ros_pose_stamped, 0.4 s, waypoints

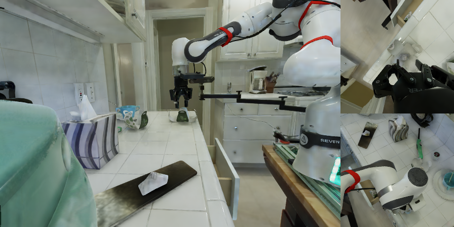R 465 -349 294, -3 2 -100, 75 67 -1, 61. Camera 428 550 450, 11 -97 -21, -99 -11 -2
pose: {position: {x: 0.4647, y: -0.3491, z: 0.2938}, orientation: {x: -0.408, y: -0.913, z: -0.002, w: 0.015}}
gripper: {position: 0.0610}

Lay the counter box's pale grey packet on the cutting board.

pose: {position: {x: 0.4664, y: -0.3519, z: 0.2234}, orientation: {x: -0.378, y: -0.926, z: 0.000, w: -0.001}}
gripper: {position: 0.0607}
